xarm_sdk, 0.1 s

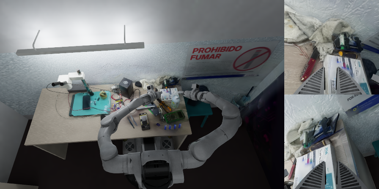R 668 -330 60, 60 37 -71, -10 -85 -52, 27. L 681 -135 64, 58 -45 -68, -6 -85 52, 28. Camera -146 49 1367, 53 -1 -85, -6 -100 -2
right.set_servo_cartesian([668.2, -329.9, 60.2, -143.8, -28.1, -25.4])
right.set_gripper_position(190)
left.set_servo_cartesian([680.7, -134.9, 63.8, 142.4, -31.4, 17.9])
left.set_gripper_position(195)

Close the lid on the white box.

right.set_servo_cartesian([661.2, -334.8, 88.3, -143.2, -28.3, -25.7])
right.set_gripper_position(280)
left.set_servo_cartesian([676.4, -125.9, 89.9, 142.3, -31.5, 18.0])
left.set_gripper_position(284)
